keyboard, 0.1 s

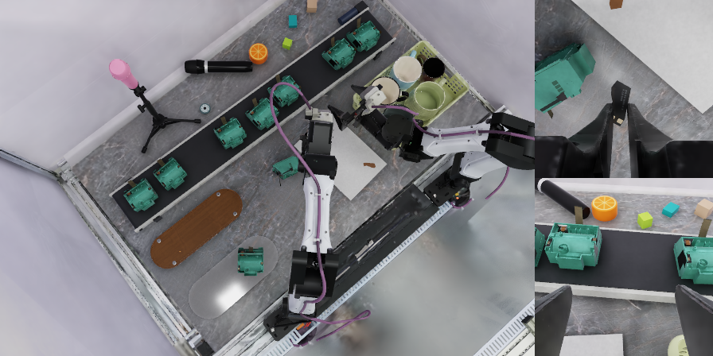R 205 1227 465, -66 6 75, 75 -3 67, 82. L 125 1270 298, 6 91 42, 100 -3 -7, 9. Camera 1402, 0 98 19, 100 0 0

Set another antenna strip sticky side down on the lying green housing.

R> a1 f3 s7 L> a1 r1 q2 x2
